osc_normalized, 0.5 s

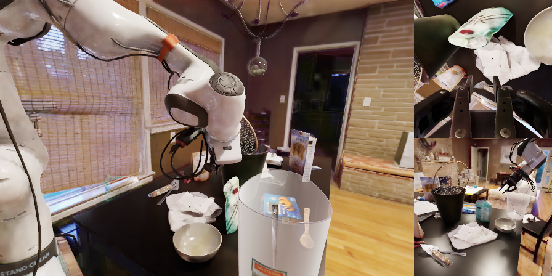R 482 -179 301, 48 47 -74, -83 -3 -55, 32. Camera -6 -596 531, 71 68 -20, 70 -72 2

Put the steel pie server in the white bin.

[0.045, 0.320, -0.218, -0.211, -0.167, 0.286, 0.26]
